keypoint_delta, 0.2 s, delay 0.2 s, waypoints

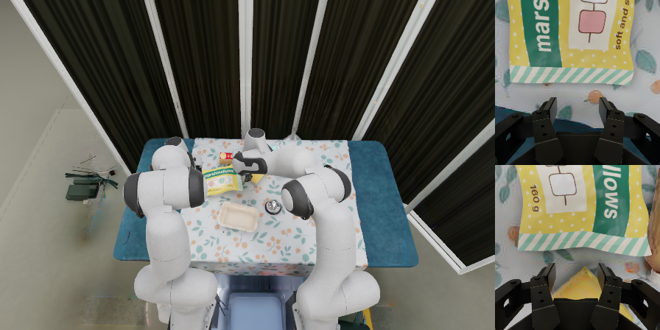R -2 1199 756, -13 99 -3, -10 1 99, 51. L -282 1192 703, 6 100 -1, 19 -2 -98, 51. Camera 1248, 0 83 56, 100 0 0

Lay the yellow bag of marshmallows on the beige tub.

R493516510497500507500499498 L498522506502502509504499500
